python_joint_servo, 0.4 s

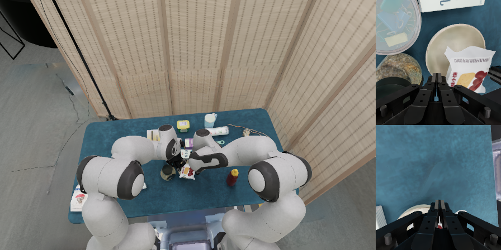R joints -47 20 66 -142 -17 137 90, 384 -72 93, -23 5 -97, -95 18 24, 2. L joints 12 15 -33 -136 -11 137 -44, 408 41 93, -28 -18 -94, -19 -95 24, 1. Camera -85 -2 1257, 57 -1 -82, -2 -100 0
right.servo_j([-0.819, 0.357, 1.149, -2.477, -0.299, 2.393, 1.564])
right.gripper.move(0.002)
left.servo_j([0.201, 0.264, -0.573, -2.370, -0.187, 2.384, -0.773])
left.gripper.move(0.001)

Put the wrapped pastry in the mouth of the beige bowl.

right.servo_j([-0.691, 0.457, 1.029, -2.376, -0.384, 2.366, 1.621])
right.gripper.move(0.000)
left.servo_j([0.195, 0.340, -0.536, -2.292, -0.133, 2.366, -0.779])
left.gripper.move(0.000)
